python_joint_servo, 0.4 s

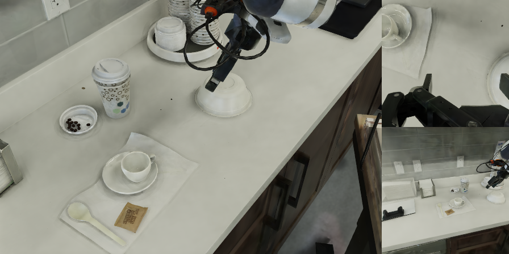R joints -6 -8 -7 -152 51 162 128, 485 -106 142, 44 18 -88, -6 -97 -23, 84. Camera 407 663 754, 12 -70 -70, -99 -16 0
arm.servo_j([-0.107, -0.141, -0.120, -2.650, 0.888, 2.820, 2.230])
arm.gripper.move(0.084)

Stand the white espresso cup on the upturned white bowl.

arm.servo_j([-0.095, 0.017, 0.019, -2.460, 0.277, 2.732, 2.479])
